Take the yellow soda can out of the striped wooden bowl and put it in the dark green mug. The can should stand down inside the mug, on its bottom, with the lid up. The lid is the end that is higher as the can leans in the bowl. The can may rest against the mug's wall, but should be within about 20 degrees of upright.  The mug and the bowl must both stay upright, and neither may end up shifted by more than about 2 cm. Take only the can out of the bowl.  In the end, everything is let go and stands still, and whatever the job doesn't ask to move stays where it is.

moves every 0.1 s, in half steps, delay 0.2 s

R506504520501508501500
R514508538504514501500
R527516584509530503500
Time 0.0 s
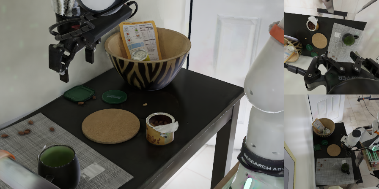C531 R463614464496599516445511417088e576513423

R540524621513542504500
R549530652517552505500
R555534663517558505500
R555536666517560505500
R553538667517560505500
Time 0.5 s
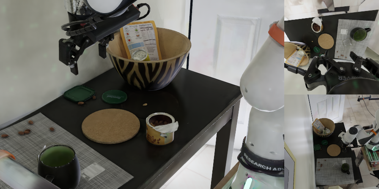C531 R471618484499597523426514435088e574513425

R552538666517560505500
R549538666517560505500
R546536666517562505500
R542534670517562505500
R539534673517562505500
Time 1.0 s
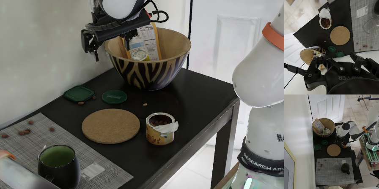C531 R483625514507594532406517470088e567513432

R538536675517562505500
R535536669516558507500
R532536663516556507500
R523528632513544504500
R514522604510534504500
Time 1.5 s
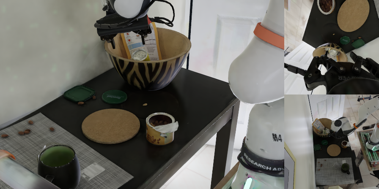C531 R494631544517591537402515509088e560515447

R503510566507522501500
R498502540506512500500
R498494523504506498500
R500492514503504497500
R502492513503504497500
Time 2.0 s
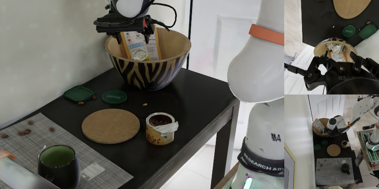C531 R495635555520591538403511523088e556518458

R503492511503504497500
R502494510
R502498507
hold
hold
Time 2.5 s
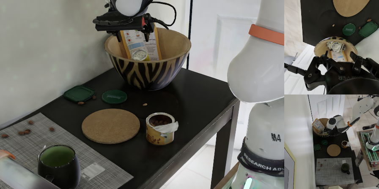C531 R496634557521590539404512525088e556518458

hold
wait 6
R503508503
R506518506
R510536510
R513550512
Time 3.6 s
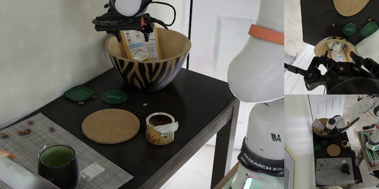C531 R496634557522590539404513525088e555519459

R513560518
R512564520500498506500
R510564524502498507500
R510564524500498508500
R509562522500498508500
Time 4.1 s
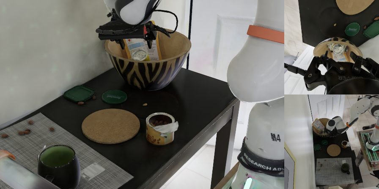C531 R499643560523589539404514525088e554521464

R506560522502498507500
R503548520500498506500
R499540518
R495524514
R495516511500498506500
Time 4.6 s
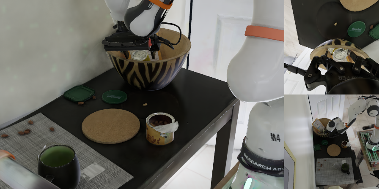C531 R501653563522590539404513525088e552524470

R494512506
R496508504
R496506504
R496504504
R497504503
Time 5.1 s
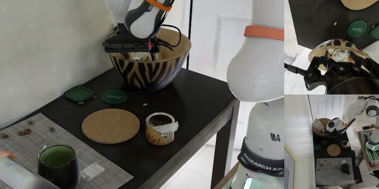C531 R501654564521590539404512525088e552525471

hold
hold
hold
R501500496
R501500496
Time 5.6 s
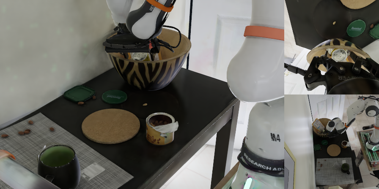C531 R500655565520590539404510525088e552525472

R501500496
R501500496
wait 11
R500496500500500500460
R500496500500500500460
R501498499500500500460
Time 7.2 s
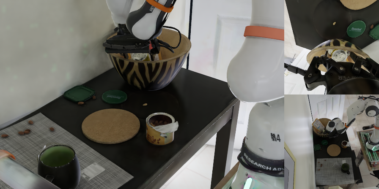C531 R500655564520590539404510524084e552525472

R501498499500500500460
R501500499500500500460
R500500500500500500460
R498484496500500500460
R498466493500500500460
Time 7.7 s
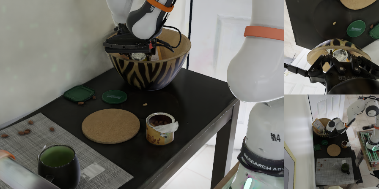C531 R500655564519590539404510524058e552525471

R494434489
R491404483
R493364482
R497336480
R501328482496500499490
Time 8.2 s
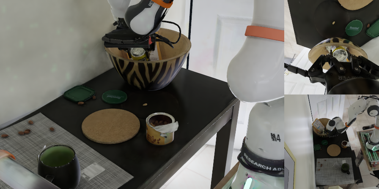C531 R499646564518590539404509525058e554522466

R502330483493500499490
R495354468492498500490
R482378455489498500490
R463414417486498503490
R448438389483498503490
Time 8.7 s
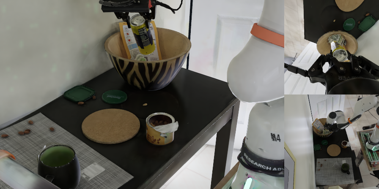C531 R499618560518591538404508525058e560516451

R438462366482498505490
R437478349480498506490
R440486343482498507490
R443488340483500506490
R444488341483502506490
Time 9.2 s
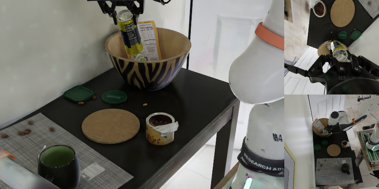C531 R487612536513595529403507523058e563514441

R443488340483502506490
R441488341483504506490
R441488344485504507490
R441488344483504509490
R440488343482504507490
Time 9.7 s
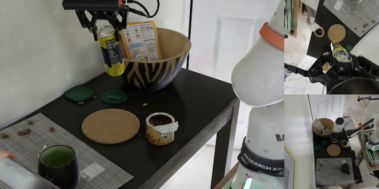C531 R475613506509598519402505521058e566513432

R440488343482504507490
R438490344482504507490
R437490343482504507490
R437492343482502507490
R437498343483502506490
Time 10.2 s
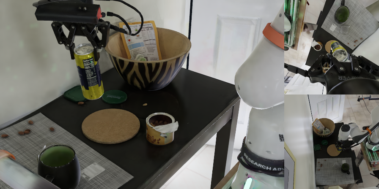C531 R464613477503599509402501521058e568513427

R433502345483504506490
R436518361486504503490
R435534380489504503490
R444544419489504503490
R455548449490504502490
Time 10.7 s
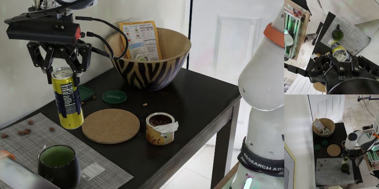C531 R455616450501600504402500521058e567513426

R465532475490504502490
R473516488493502502490
R474502492
R476492493
R479490493
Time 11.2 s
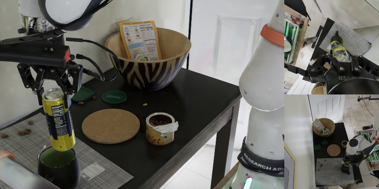C531 R452624444501600501402501522058e562513428

R479490493
R480490495
R483492495
R487496496
R494500497
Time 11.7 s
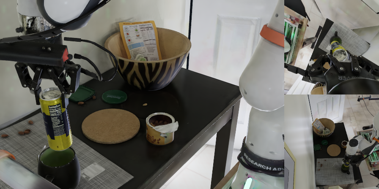C531 R450622444499600501402499522058e562514429

hold
hold
R506500500
R506498500
R506498500
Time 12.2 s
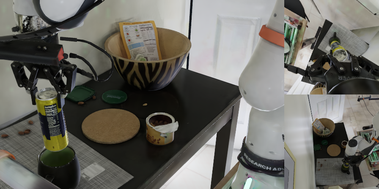C531 R449623444499600499402500522058e560514429

R506498500
R504498498
R504496498
R503496500
R503496500
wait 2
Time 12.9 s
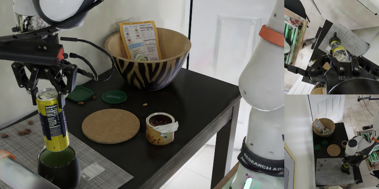C531 R449622444500600499403500522058e560514430

hold
R500510503
R496524504501500501490
R496548504503500503490
R494572506503500506490
R496592504504500507490
R497604506506500508490
R497606503506500506490
R496604502504500504490
R493600502
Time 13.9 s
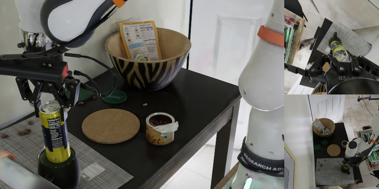C531 R450635444498600500403498523058e557514433

R492598500
R490586499
R491576497
R491560497
R493546499
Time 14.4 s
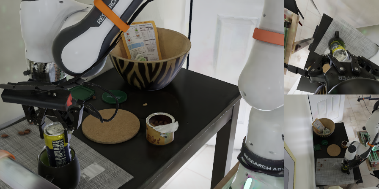C531 R450649444498600501403498523058e549516439

R494534497
R494524497
R494518497
R494516497
R494516497
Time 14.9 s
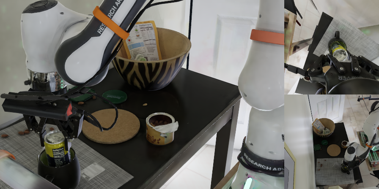C531 R450653444498600500403498524058e546518442

R498516496
R501514496
R501508496
R501502496
R503502497
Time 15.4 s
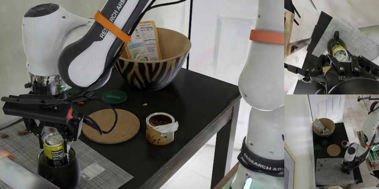C531 R449655444496600501403496523058e545518443

hold
hold
hold
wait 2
R501502499500500500530
R501502499500500500530
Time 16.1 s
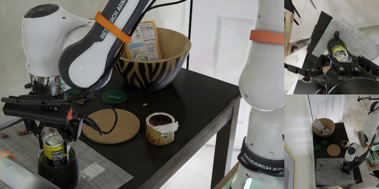C531 R449655444496600502403496523058e545518443

R501502499500500500530
R503500500500500500522
R503480503500500500512
R503460503
R504420501
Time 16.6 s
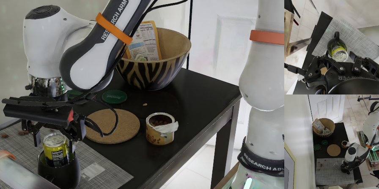C531 R449655444496600501403496522088e546518441

R508388500
R511384500
R511396497
R514430494501496496500
R513462493498496496500
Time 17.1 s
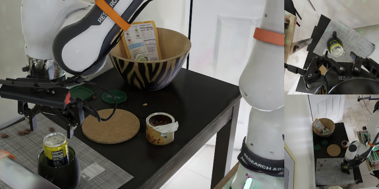C531 R448641445494600502403493524088e552515436

R511482491497496494500
R510492493494496494500
R510494493494496494500
R508494491494496494500
R506492494497496494500
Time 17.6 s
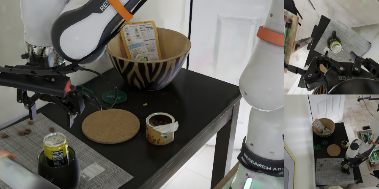C531 R449637444494600503403494524088e557514432

R501490499
R499492501
R497496503
hold
hold
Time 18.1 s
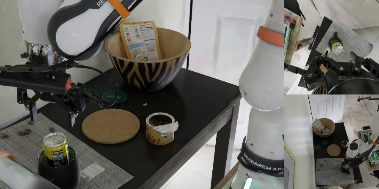C531 R450636443496600502403496522088e557514432

hold
hold
hold
hold
hold
